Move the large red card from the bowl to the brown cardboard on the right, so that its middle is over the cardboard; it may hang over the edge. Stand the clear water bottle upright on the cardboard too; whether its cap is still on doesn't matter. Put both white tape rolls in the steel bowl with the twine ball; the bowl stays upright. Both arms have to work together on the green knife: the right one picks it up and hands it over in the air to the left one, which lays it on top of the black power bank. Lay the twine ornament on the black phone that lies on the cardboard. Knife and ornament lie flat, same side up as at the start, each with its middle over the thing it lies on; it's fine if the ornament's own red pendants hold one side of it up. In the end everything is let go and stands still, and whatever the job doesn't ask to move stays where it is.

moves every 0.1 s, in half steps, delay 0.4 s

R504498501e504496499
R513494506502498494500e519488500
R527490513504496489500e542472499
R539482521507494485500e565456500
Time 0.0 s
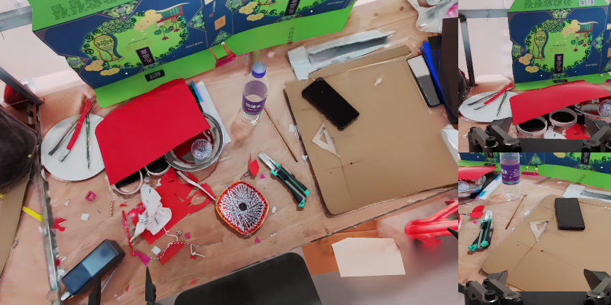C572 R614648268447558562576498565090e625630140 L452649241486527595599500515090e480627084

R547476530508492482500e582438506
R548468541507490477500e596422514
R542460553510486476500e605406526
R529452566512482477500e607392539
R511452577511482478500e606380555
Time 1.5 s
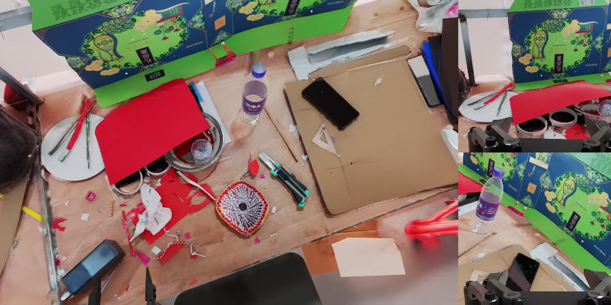C572 R604622314441550563551462577090e670573178 L452649241486527595599500515090e480627084

R333598523484498522500e435520637
R346604513484502522500e429534620
R361608499482504522500e429544603
R380604488481506519500e431548583
R399596482482506515500e439548564
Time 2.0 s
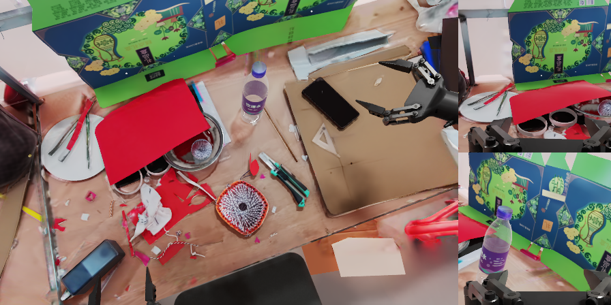C572 R565633332429539559553475581090e662565214 L452649241486527595599500515090e480627084

R418582480486506510500e449544547
R442562483489506507500e460536531
R464536488494502506500e475522517
R485518493e489510509
R496508499
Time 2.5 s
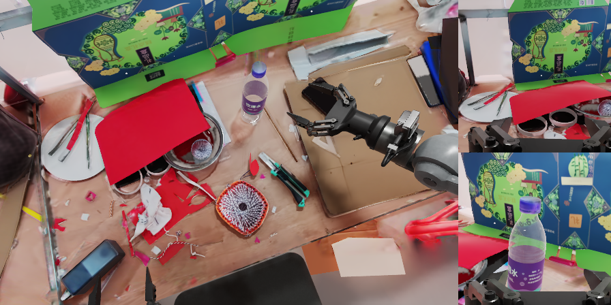C572 R537654333427534559562495579090e647574235 L452649241486527595599500515090e480627084

R499504497
hold
hold
R487508508
R473514519
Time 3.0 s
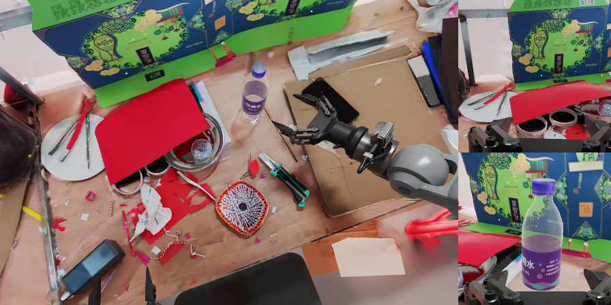C572 R531660331427533559563500578090e642578239 L452649241486527595599500515090e480627084

R450524532
R433528544499500497500
R426530547
R426528547
R442526536
R454522525
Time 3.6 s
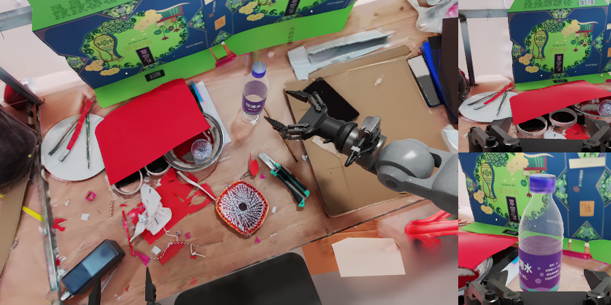C572 R526664336427534560563500577090e637581243 L452649241486527595599500515090e480627084

R477512512500500500460
R491506503500500500460
R500504500500500500468
R500502500500500500487
R500502500500500500489
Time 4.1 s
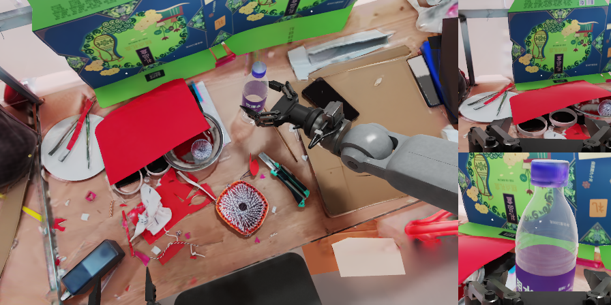C572 R512669346427534560563499577086e623587250 L452649241486527595599500515090e480627084

R500502500500500500489
R501502498500500500489
R501490498
R501478498
R500454500
R501432504
R502434507
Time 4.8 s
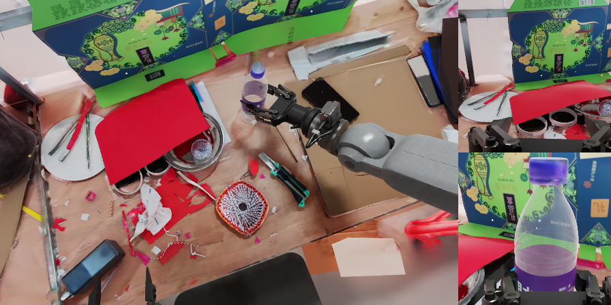C572 R512669346427534560563500577060e622587251 L452649241486527595599500515090e480627084

R502446507
R503470505
R501482504
R501490504
R499492504
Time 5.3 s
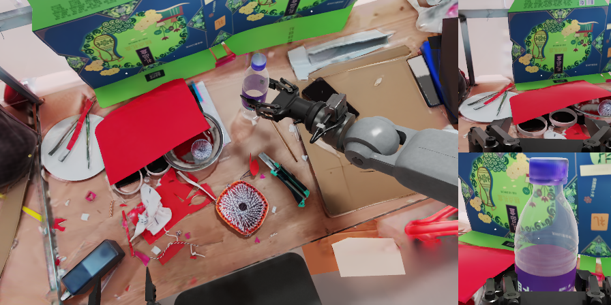C572 R512660345427535559563500578060e626582250 L452649241486527595599500515090e480627084

R499494502
hold
hold
hold
hold
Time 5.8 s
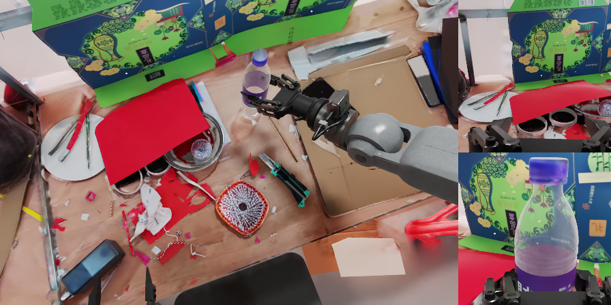C572 R512658346427534560563500577060e627581250 L452649241486527595599500515089e480627084

hold
R516492503500504500490
R532486506500508500490
R564476510499512502490
R588468514499516502490
R622474521500524500490
R636482523500526500490
R642496521500526500490
R644502522500528500490
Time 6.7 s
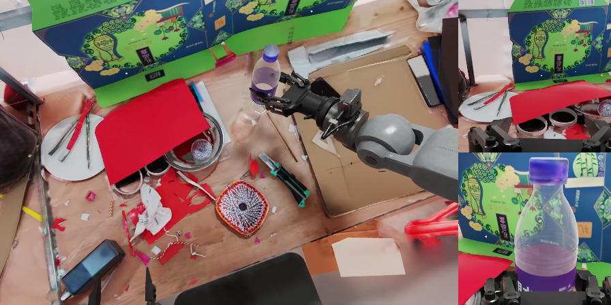C572 R520654347431534564568500574060e632579247 L452649241486527595599500515089e480627084

R646512518498528499490
R644514515498526499490
R646514516498526499490
R646514518498526499490
R648514518500526500490
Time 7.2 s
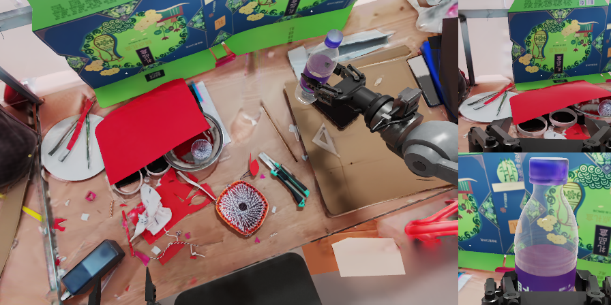C572 R552650353447533578582500557060e645574237 L452649241486527595599500515089e480627084

R648514518500528500490
R648516517498528499490
R646514518498526499490
R641518518501524498490
R633524518501524498490
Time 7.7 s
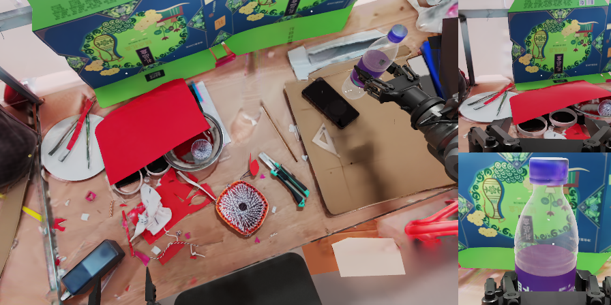C572 R586651359465533587593500537060e653572229 L452649241486527595599500515089e480627084

R584552508498516499490
R540574500498508499490
R504574495
R496558494
R499530497498498499531
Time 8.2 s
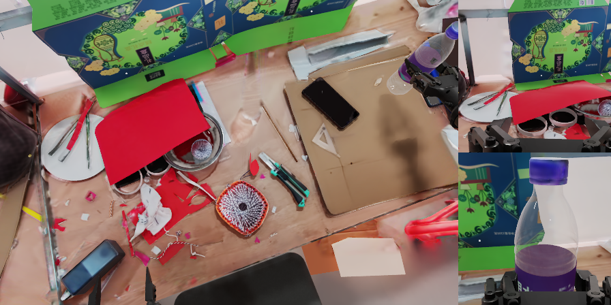C572 R619655364484533593599501517060e655572225 L452649241486527595599500515089e480627084

R499516497498498499531
R501508498500500500524
R499508496500500500508
R499508496
R501506498
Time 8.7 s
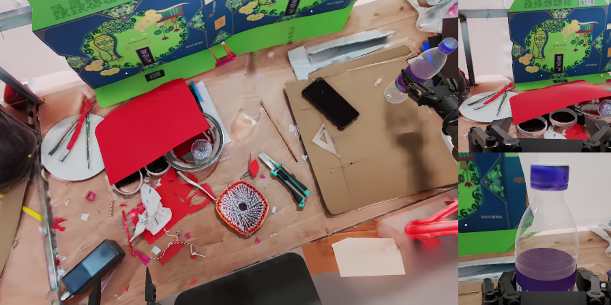C572 R621665364485533593599500515073e652576229 L452649241486527595599500515089e480627084

R501504498
hold
hold
hold
hold
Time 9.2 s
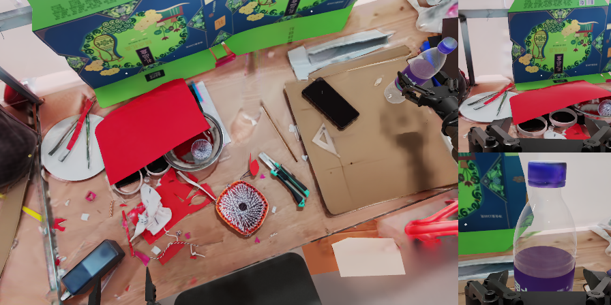C572 R621666364485533593599500515089e652576229 L452649241486527595599500515089e480627084

hold
R503494484
R505488466
R511476432
R515464408499502497500
R481472397492502498500
R441480397488502498500
R397490408483500501492
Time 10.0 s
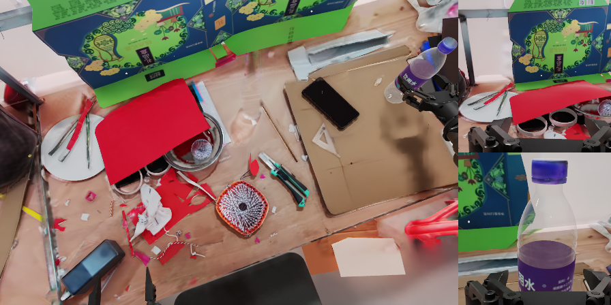C572 R621666359485533593599500516089e654574226 L452649241486527595599500515089e480627084

R383500420481500500492
R374498430484498499489
R369500430484498499493
R365502431483498501490
R363504430483498501493
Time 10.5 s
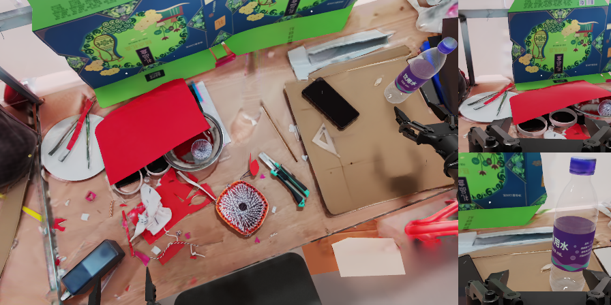C572 R610664335489544589599499513085e662567215 L452649241486527595599500515089e480627084

R363504430483498501491
R361504430481496500494
R359504429481496500491
R361502430483498501493
R358502427483496501491
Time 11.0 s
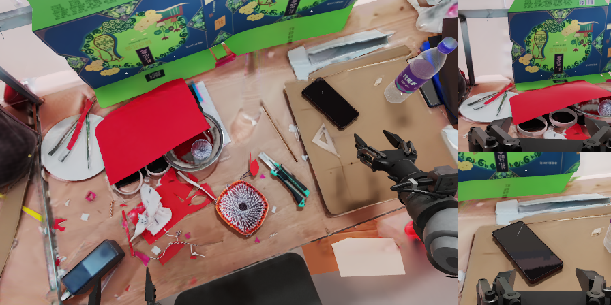C572 R582666317492558581599498511072e657570223 L452649241486527595599500515089e480627084

R358502427483496501494
R359502429483496501491
R359504429483496501493
R373502438485498501492
R384502443485498501495
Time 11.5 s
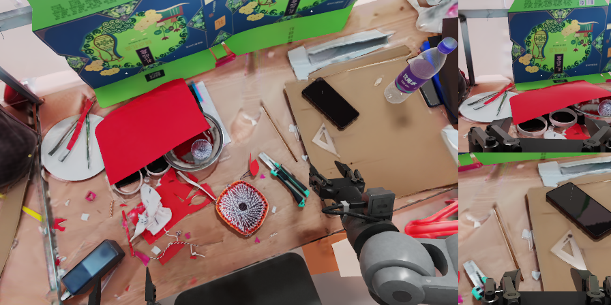C572 R553670299495571570600498509060e641579239 L452649241486527595599500515089e480627084

R414500460489498501495e411498541
R437498473494498500500e429484532
R469494492
R485494501
R499496504
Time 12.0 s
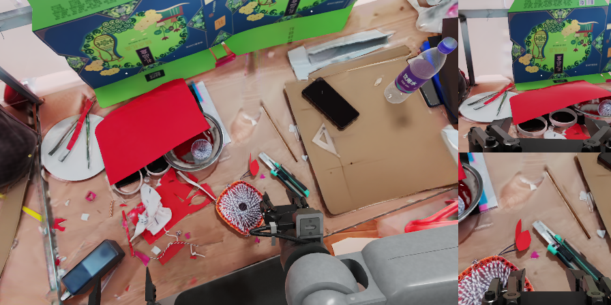C572 R526673282495581558600499510049e617586253 L452649241486527595599500515089e480627084

R501496504
R501496504
R501496504
R499496504
hold
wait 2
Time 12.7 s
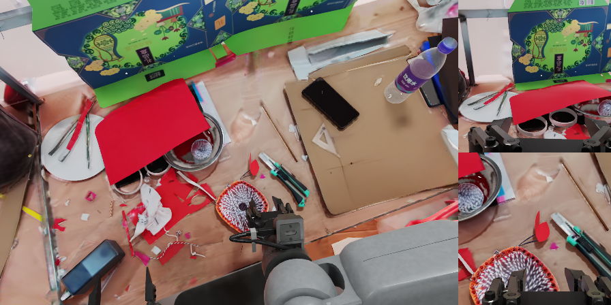C572 R520672280495583556599499511047e609585257 L452649241486527595599500515089e480627084

hold
R498510514502502501500
R497520528504506501500
R496542551506510500500
R494558565506514500500e456504511
R493566573508514501500e450504511
R491560581511514499500
R495552561507510498500
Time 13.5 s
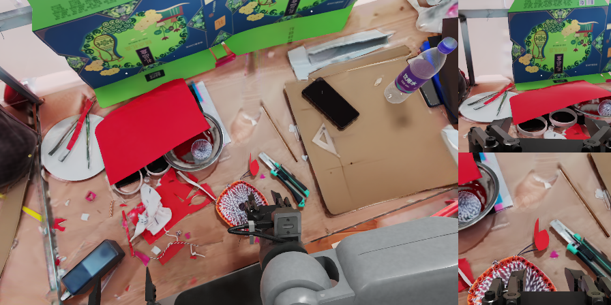C572 R519674285496581558600499507047e608585257 L452649241486527595599500515089e480627084

R497550537
R500542521
R503538516
R503524505500500500460e491498503
R503512499500500500460e492494504
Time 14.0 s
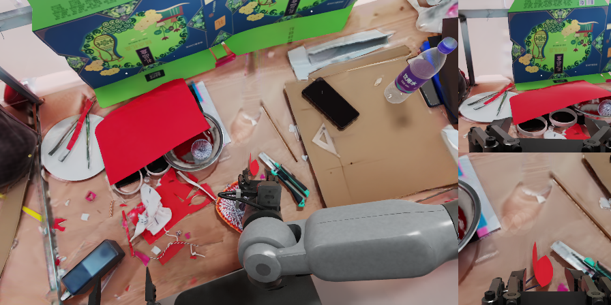C572 R518687302502577564600500497047e599589258 L452649241486527595599500515089e480627084

R498500499500498500464
R498500499500500500476
R501500498500500500476
R501500498500500500476
R499486497
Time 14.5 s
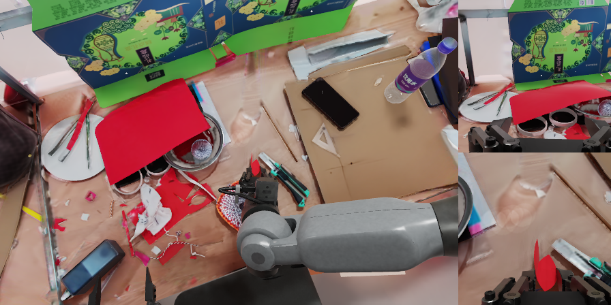C572 R518693305503577563600500496026e596590258 L452649241486527595599500515089e480627084

R497470495
R494450494
R492440493
R484432484
R480428477e487446515
R473426472e480438517
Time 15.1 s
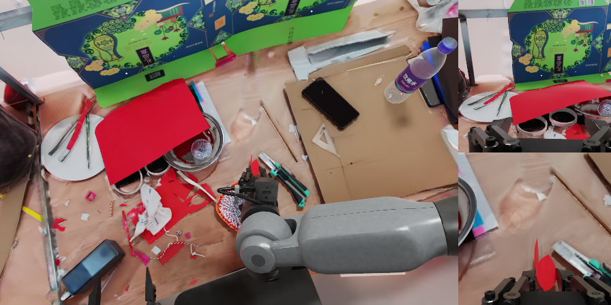C572 R518690304503577563600499496025e596588259 L452649241486527595599500515089e480627084

R471420474502496501483
R471422472
R472422470e471436512
R500500500500500500500
R500500500500500500500
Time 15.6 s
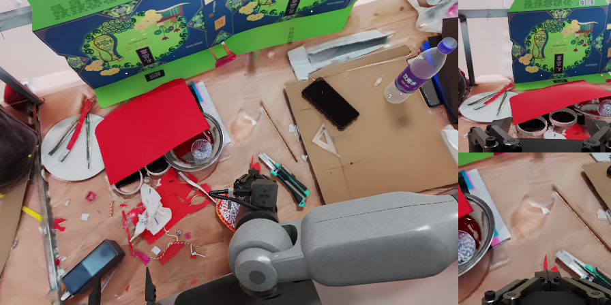C572 R515674298503578563600499496000e595578261 L452649241486527595599500515089e480627084

R513506492
R494488492
R498496499
Re505512497
Re505514497
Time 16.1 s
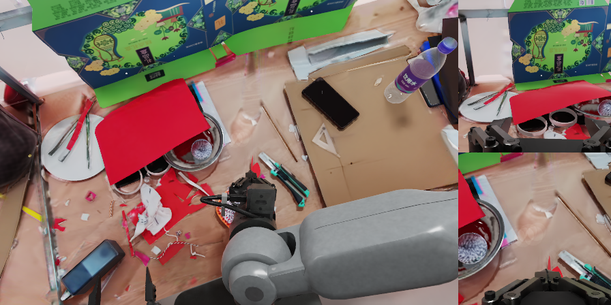C572 R513666295503578562600499496000e592571263 L452649241486527595599500515089e480627084

R501504496
R503504499
hold
hold
hold
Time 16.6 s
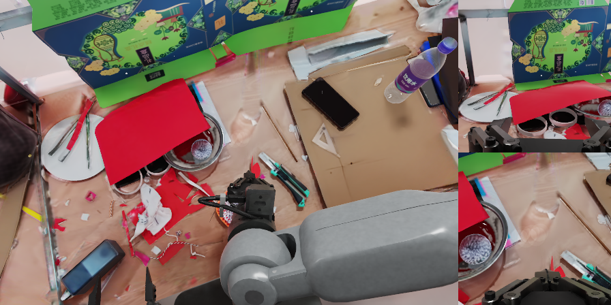C572 R512665294503578562600500496000e592571263 L452649241486527595599500515089e480627084

hold
hold
hold
R505504491498498499514
R511508480498494499509
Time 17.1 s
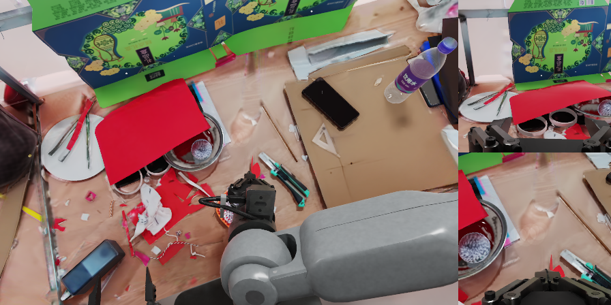C572 R512665294503578562600499496000e593571263 L452649241486527595599500515089e480627084

R517514466496490501522e515474501
R525522456494488500515e519468500
R531516457494486498526
R531518455494486498518
R526514464494490498520
R519512473496492499511e511480499
R509506486497496501507e502480501
